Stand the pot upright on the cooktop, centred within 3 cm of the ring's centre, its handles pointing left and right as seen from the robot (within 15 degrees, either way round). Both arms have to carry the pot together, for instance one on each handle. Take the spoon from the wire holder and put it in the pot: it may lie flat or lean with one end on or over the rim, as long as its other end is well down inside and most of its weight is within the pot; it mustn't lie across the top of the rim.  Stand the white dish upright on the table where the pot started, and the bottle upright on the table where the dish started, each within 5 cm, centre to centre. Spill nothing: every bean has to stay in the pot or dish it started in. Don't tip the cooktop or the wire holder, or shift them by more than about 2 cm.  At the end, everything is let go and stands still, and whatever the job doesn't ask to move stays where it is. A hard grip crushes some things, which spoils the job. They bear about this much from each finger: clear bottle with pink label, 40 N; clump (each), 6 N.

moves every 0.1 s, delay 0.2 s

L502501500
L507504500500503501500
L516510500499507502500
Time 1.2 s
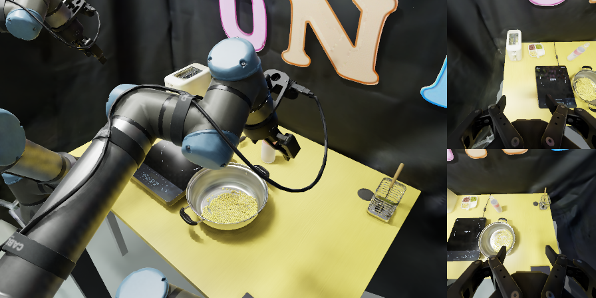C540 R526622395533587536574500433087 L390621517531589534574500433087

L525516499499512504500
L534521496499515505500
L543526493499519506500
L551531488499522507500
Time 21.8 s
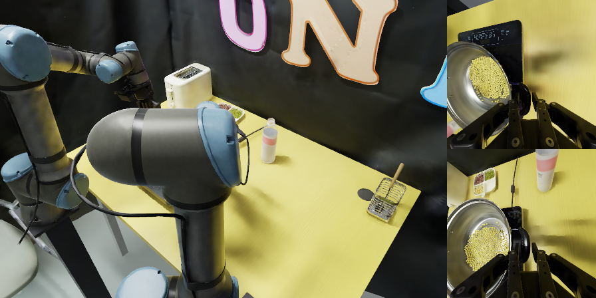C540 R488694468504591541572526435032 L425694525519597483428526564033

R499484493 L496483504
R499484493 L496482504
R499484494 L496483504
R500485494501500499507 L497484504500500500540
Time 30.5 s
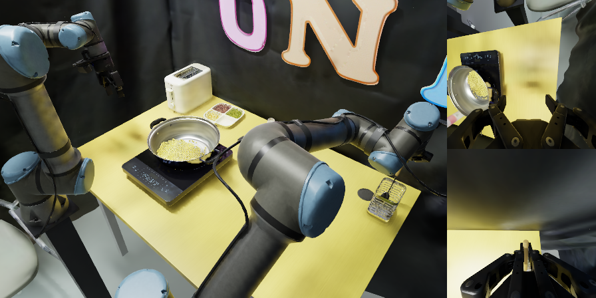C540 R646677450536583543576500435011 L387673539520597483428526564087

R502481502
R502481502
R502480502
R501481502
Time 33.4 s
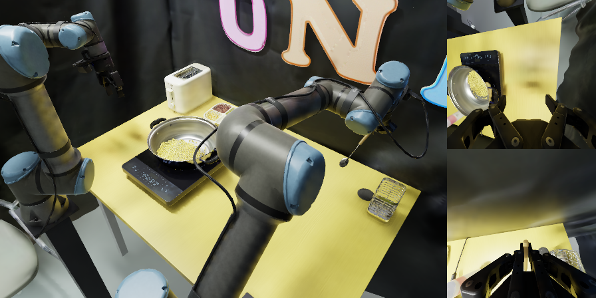C540 R615666476521589541562520424011 L387673539520597483428526564087

R406503538496514517490
R403502533494514516490
R401502528493515516490
R401502522492515515490
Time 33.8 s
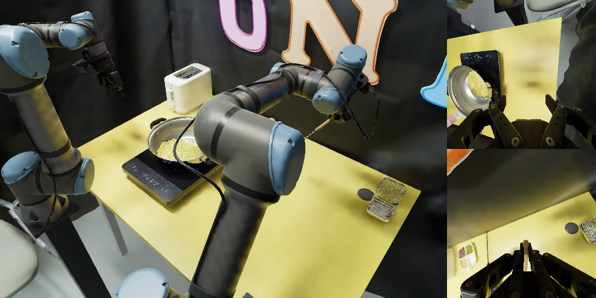C540 R583667490509594534544527414011 L387673539520597483428526564087

R402502517491515514490
R404501510490515512490
R408500505489515510490
R413500500489515509490
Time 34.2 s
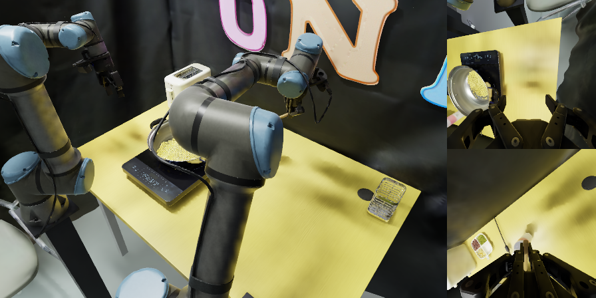C540 R548668498497597524522524405011 L387673539520597483428526564087

R420501497490514507490
R426501493490513506490
R434500491490511505490
R442499489491510504490
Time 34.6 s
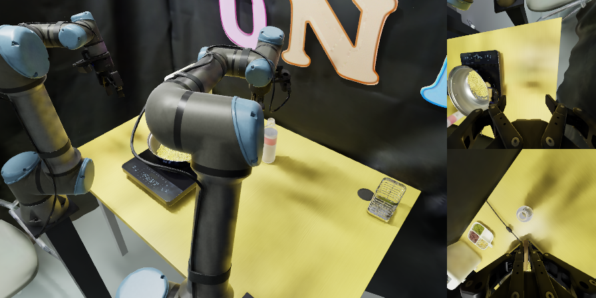C540 R518668498491599512502513401011 L387673539520597483428526564087

R451500490492509503490
R461500490494507501490
R472500493495505501490
R484500495497503500490
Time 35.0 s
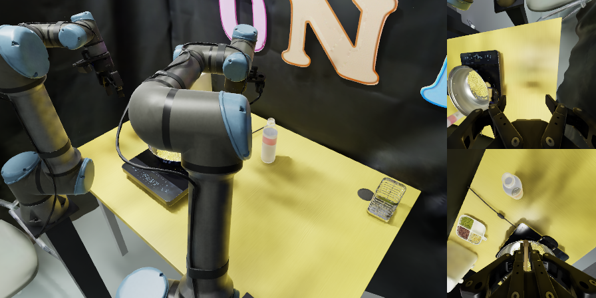C540 R498667494488599503490502401011 L387673539520597483428526564087

R493500498
R498500499
hold
hold
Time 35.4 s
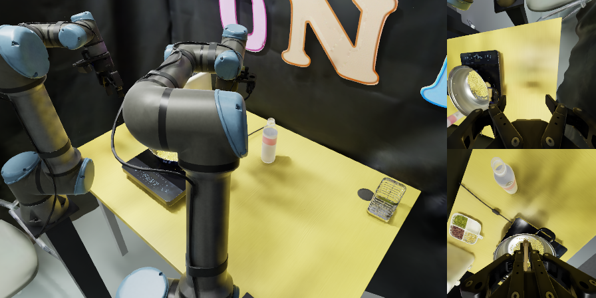C540 R495667493488599501488500401011 L387673539520597483428526564087

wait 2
R500503500500500499490
R500505500500500497490
R500510500500500493490
R501513500499500490490
R501516500499500489490
R501516501499500489490
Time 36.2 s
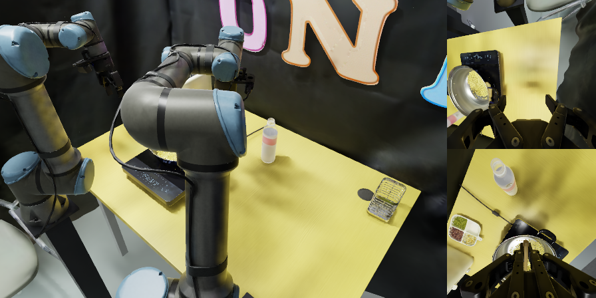C540 R495670493495600501488500401011 L387673539520597483428526564087

R501516500499500489490
R501515500499500488490
R501515500499500488490
R500516500499500489490
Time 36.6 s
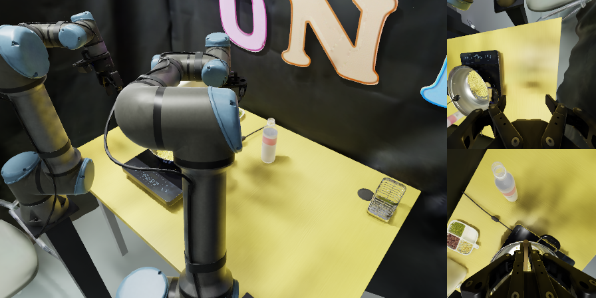C540 R496676493509600499488500401011 L387673539520597483428526564087

R501516500499500489490
R501517500498500489490
R501517500498500489490
R500517501498500490490
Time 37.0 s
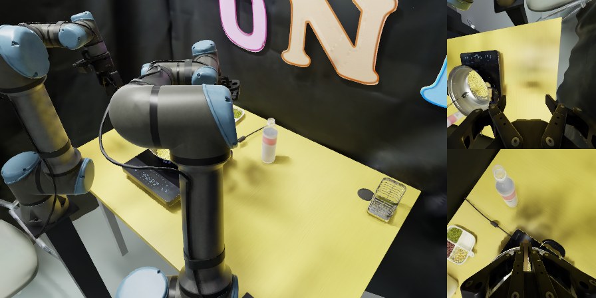C540 R496681493523597497488500401011 L387673539520597483428526564087

R500516500499500492490
R500514500499500494490
R501511500500500496490
R500509500
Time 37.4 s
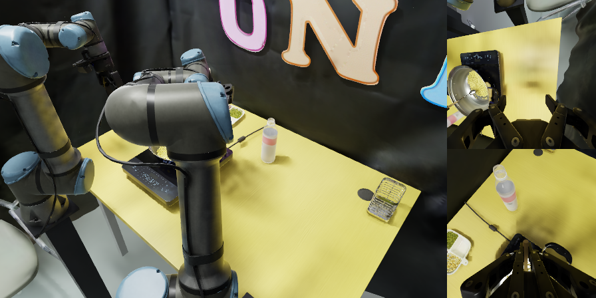C540 R496686493533594496488500401011 L387673539520597483428526564087

R500506500
R500503500
R500502500499500500514
R500502500499500500513
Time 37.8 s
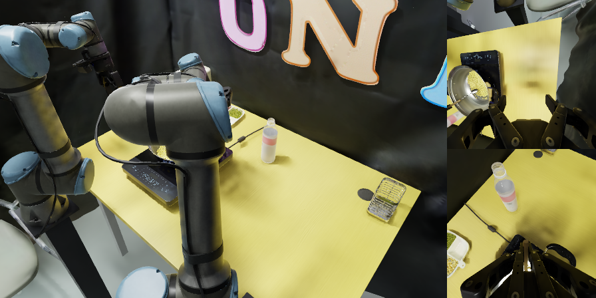C540 R496688493535594496488500401011 L387673539520597483428526564087

R500501500500500500513
R500500500500500500505
R499498500
R499494500
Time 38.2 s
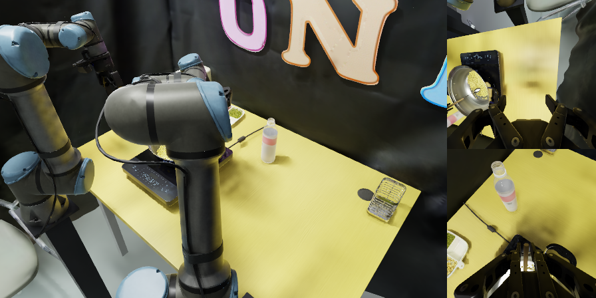C540 R496689493535594496488500401024 L387673539520597483428526564087

R498490501
R497485501
R496483501
R496483500
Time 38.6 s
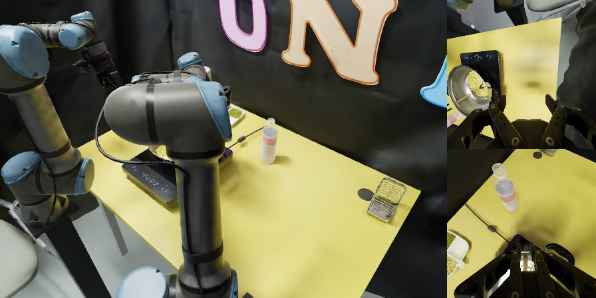C540 R496686493535594495488499401024 L387673539520597483428526564087

R497483501
R497483501
R497482501
R497483500
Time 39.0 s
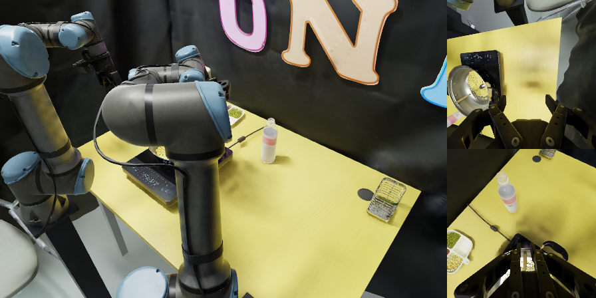C540 R495680493535594495488499401024 L387673539520597483428526564087

R498482500
R499483500
R499482500
R499483500
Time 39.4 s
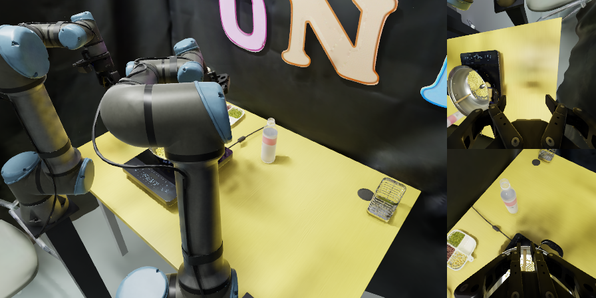C540 R494675493535594495488499401024 L387673539520597483428526564087

R500486500
R500489500
R500494500
R500496500
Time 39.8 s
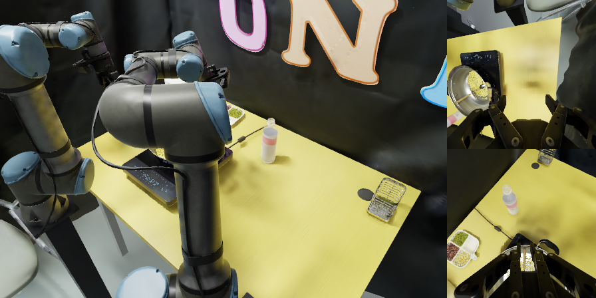C540 R494670493535594495488499401024 L387673539520597483428526564087

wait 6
R499503506501501500500
R497510522505502502500
R494521544510504504500
R493532564514505506500
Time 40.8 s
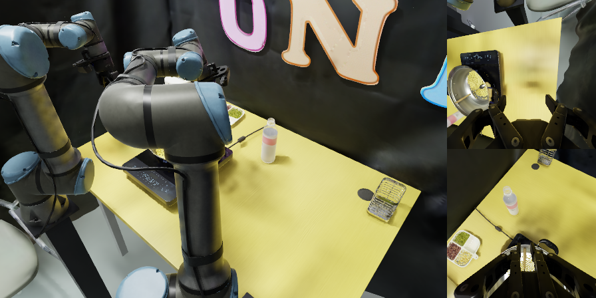C540 R494669496535594497487501401024 L387673539520597483428526564087

R492540578516507507500
R492545586518507509500
R493548587520507509500
R495548583520506509500
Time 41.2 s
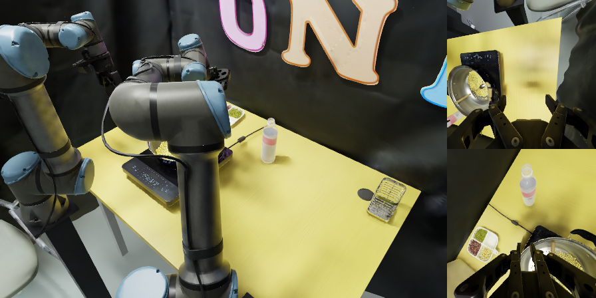C540 R491682522527595513479519404024 L387673539520597483428526564087

R496546574518506509500
R498541561516505508500
R499533545512504506500
R500522527508502504500
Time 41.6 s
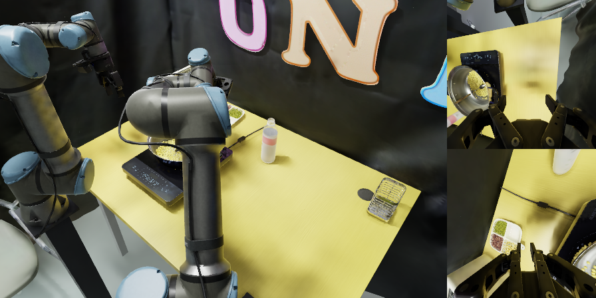C540 R490697549518592534469539413024 L387673539520597483428526564087

R500511513503501502500
R500505503
R500503500
R500504499
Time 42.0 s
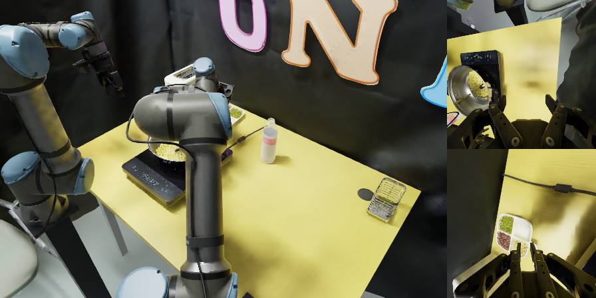C540 R491702556516590541466544417024 L387673539520597483428526564087

R499504499
R500503500
hold
hold
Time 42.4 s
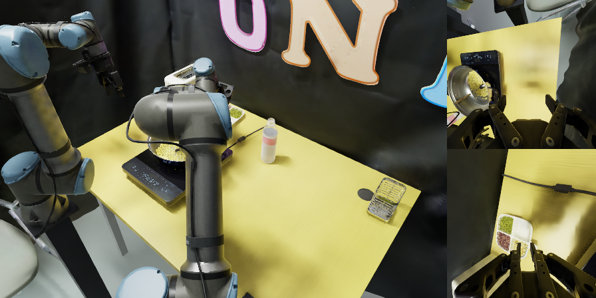C540 R490702556516590540466544417024 L387673539520597483428526564087

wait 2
R500502500
R500504500
R501510499
R501514499
R502517499
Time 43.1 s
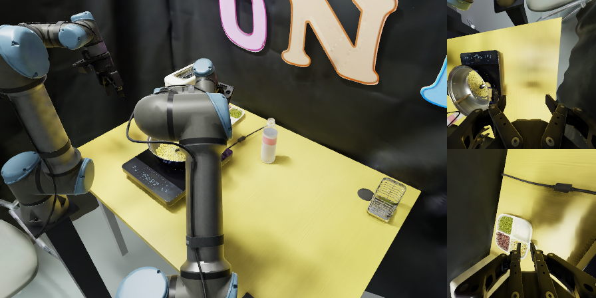C540 R490704556516590540466544417024 L387673539520597483428526564087

R502516500
R502517499
R502516499
R502517499
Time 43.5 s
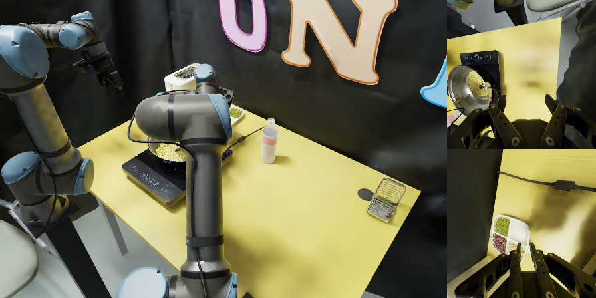C540 R491709556517590540466544417024 L387673539520597483428526564087

R502516500
R501517501
R502516502
R502516504
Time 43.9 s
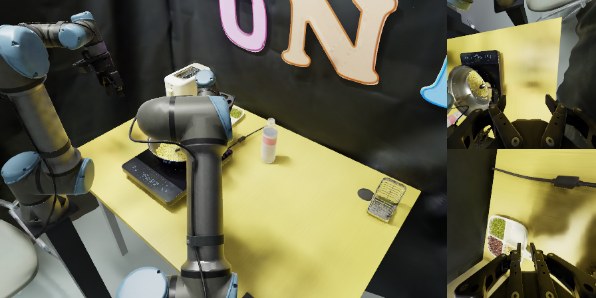C540 R492716556517590540466544417024 L387673539520597483428526564087

R503514506
R501509505
R502507504
R501507503
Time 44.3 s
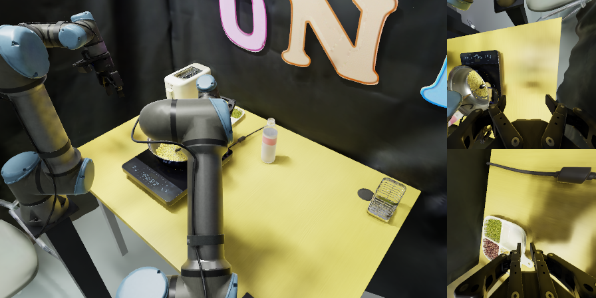C540 R492720557517590540466543417024 L387673539520597483428526564087

R501508504
R501506503
R501503502500500500475
R501501501500500500475
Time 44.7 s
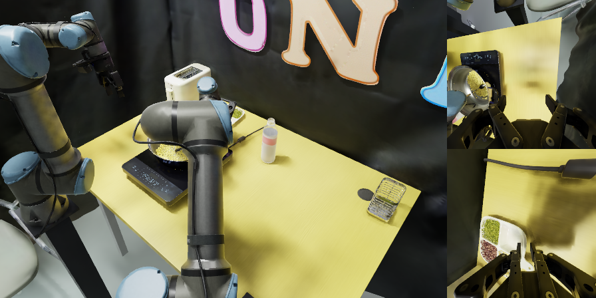C540 R493723558517590540466543417024 L387673539520597483428526564087

R500500501500500500477
R500501500500500500493
R500501500500500500494
R500501500500500500494
